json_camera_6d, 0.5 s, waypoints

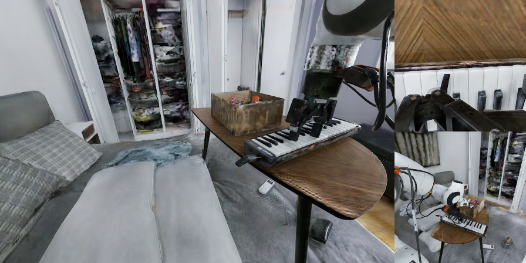R 282 19 442, -8 93 35, -90 8 -44, 87. Camera 258, -4 -91 -41
{"arm": {"position": [0.282, 0.019, 0.442], "rotation": [0.436, 0.346, -0.831, -0.896, 0.084, -0.435], "gripper": 0.087}}

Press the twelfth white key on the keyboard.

{"arm": {"position": [0.326, 0.000, 0.454], "rotation": [0.433, 0.347, -0.832, -0.898, 0.080, -0.434], "gripper": 0.088}}
